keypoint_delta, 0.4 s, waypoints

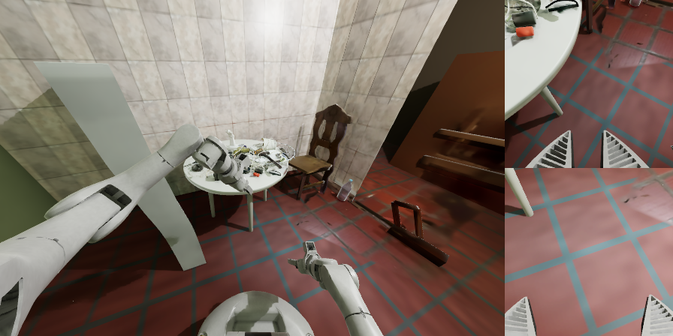R 271 852 373, 2 87 49, 100 -2 -2, 119. L -19 472 519, 30 85 43, 79 3 -62, 29. Base. Camera 650, 0 54 84, 100 -1 0

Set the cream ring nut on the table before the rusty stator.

R500500500505501500496501500 L500500501496500501503500495 B518493500
